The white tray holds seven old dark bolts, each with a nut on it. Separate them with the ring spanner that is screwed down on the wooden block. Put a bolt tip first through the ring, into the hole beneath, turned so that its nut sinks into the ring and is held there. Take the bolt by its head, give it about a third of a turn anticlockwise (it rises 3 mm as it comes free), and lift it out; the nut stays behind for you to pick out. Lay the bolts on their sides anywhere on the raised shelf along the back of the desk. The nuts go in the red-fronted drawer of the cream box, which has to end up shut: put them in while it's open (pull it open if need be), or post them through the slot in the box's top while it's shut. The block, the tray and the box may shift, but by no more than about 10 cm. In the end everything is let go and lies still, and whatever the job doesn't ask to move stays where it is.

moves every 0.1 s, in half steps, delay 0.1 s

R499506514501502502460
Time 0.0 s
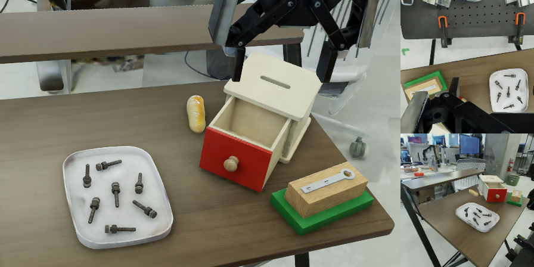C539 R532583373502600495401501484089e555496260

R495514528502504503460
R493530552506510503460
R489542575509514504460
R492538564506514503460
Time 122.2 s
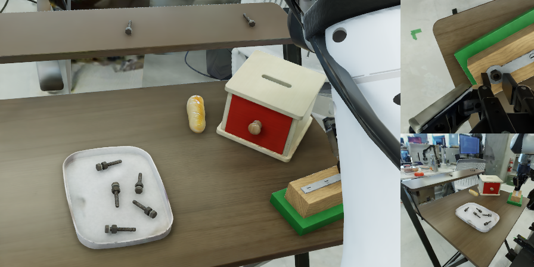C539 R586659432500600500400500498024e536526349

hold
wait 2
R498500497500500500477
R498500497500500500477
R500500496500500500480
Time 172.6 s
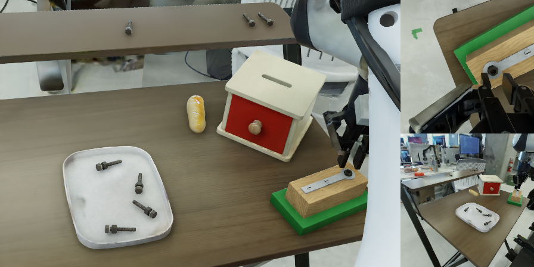C539 R586657432500600500400500498024e542522347

R503518498
R503514498
R503510498
R502508499
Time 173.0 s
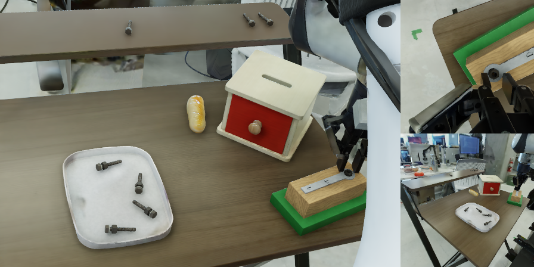C539 R586658432500600500400500498024e542523348

R502506499
R502508499
R502506499
R502506499
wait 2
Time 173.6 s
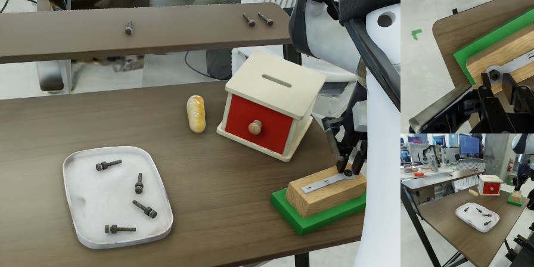C539 R586659432500600500400500498024e542523348

hold
hold
R500500500500500500477
R500500500500500500477
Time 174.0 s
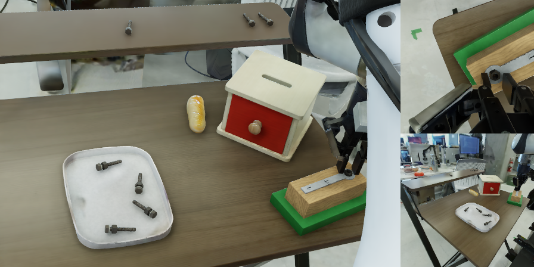C539 R586659432500600500400500497022e542523348

R502500499500500500480
R502500499498500501489
R500500500498500501489
R500500500498500501489
R500488500
R500476500
R497450504504504500490
R494426510510506501490
R479402532523512501490
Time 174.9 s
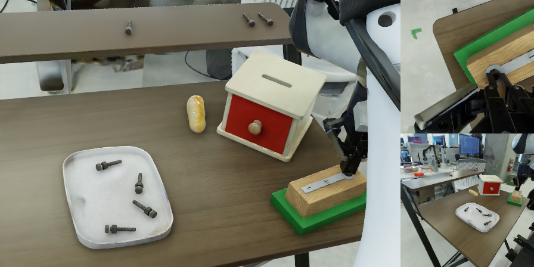C539 R586658432500600501400500498011e542522347

R462386551537518500490
R445398557541522500490
R433416552541522500490
R441444533531518498490
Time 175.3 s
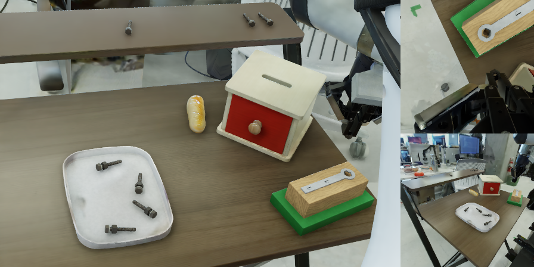C539 R583645443502598518400501504011e542517343

R443456537531518498490
R444460543535520496490
R453466535530518499490
R449466540531518498490
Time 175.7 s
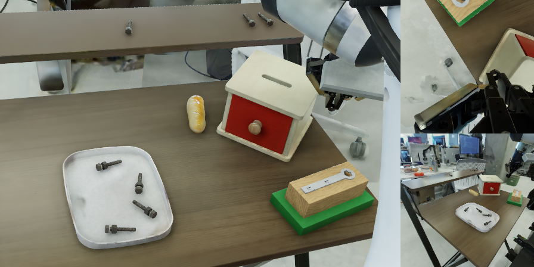C539 R576639451506593535401501512011e539515340

R448466550535520496490
R456470543529516495490
R451478551529516495490
R449482561531518494490
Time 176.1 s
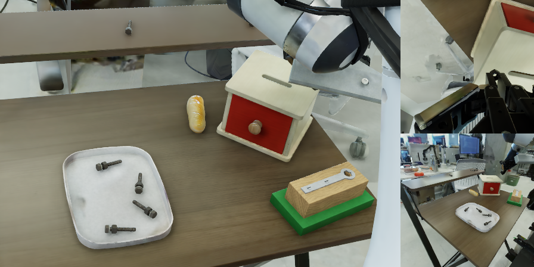C539 R570635459511586550402501520011e536516341

R456486560528516493490
R454494565527516494490
R458498565524514493490
R460500564522512494490
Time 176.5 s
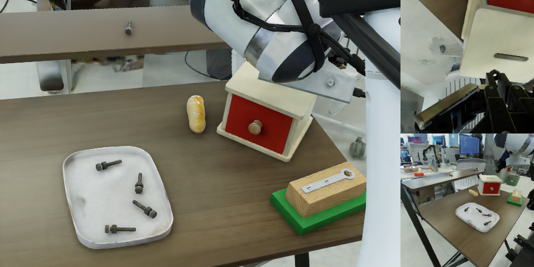C539 R564633466518578560404501527011e533520344

R468500550519510496490
R474508540514508497490
R481512531512506498490
R482514526511506499490
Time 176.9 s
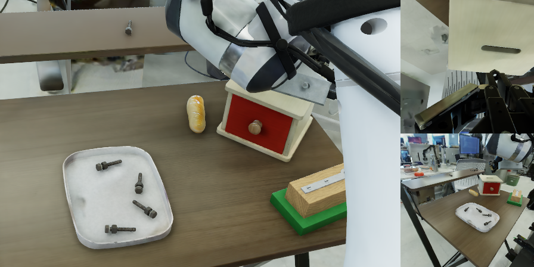C539 R560634471522573565405501531011e529526347

R483512523509504500490
R487514519507504501490
R491512517505502502490
R494512515
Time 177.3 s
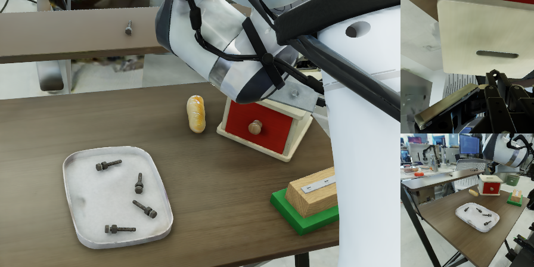C539 R559637473524571566406502533011e528529350

R493512513
R492506514
R491500512
R489496513
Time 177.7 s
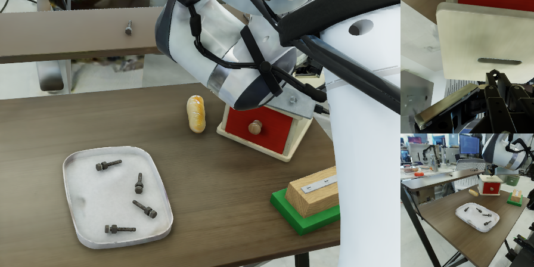C539 R560640473525571566406501534011e529531351

R489494513
R489494513
R488494511
R492496509
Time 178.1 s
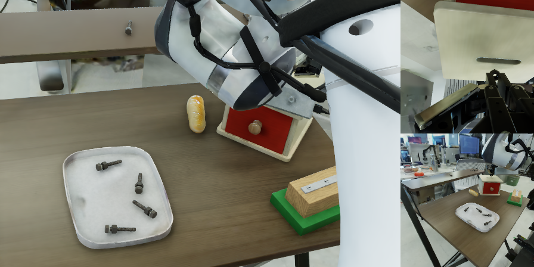C539 R559640474525570567406501534011e529531351

R494498506
hold
hold
hold
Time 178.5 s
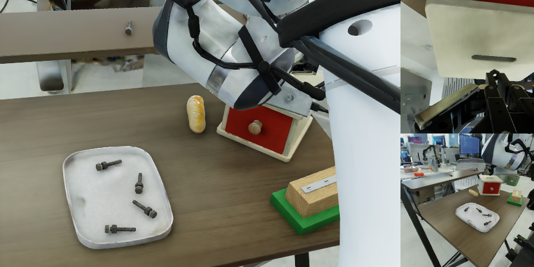C539 R558639475524570568406500533011e529532352

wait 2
R500504500
R500508500
R500512500
R500514500
R500514500
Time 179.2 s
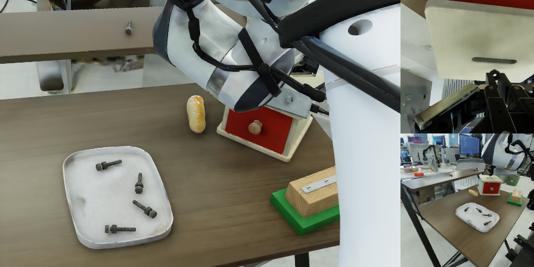C539 R558641474524570568406500533011e529532352

R500514500
R500514500
R498514501
R498510501
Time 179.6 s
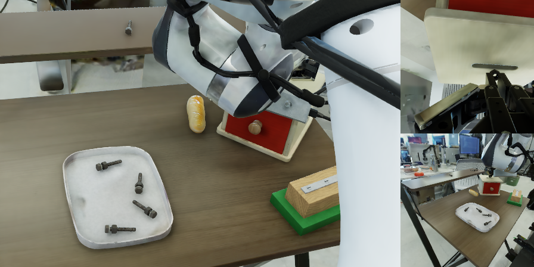C539 R558643474524570567406500533011e530533353

R498506501
hold
hold
hold
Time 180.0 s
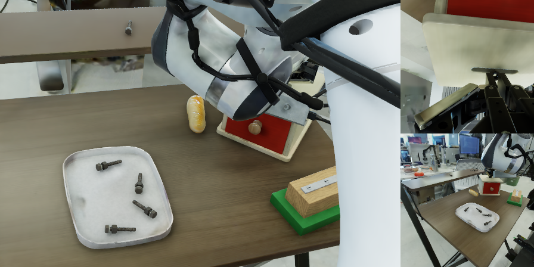C539 R558644474524570568406500533011e530534353

R500500500500500500514
R502500499500500500511
R502500499500500500511
hold
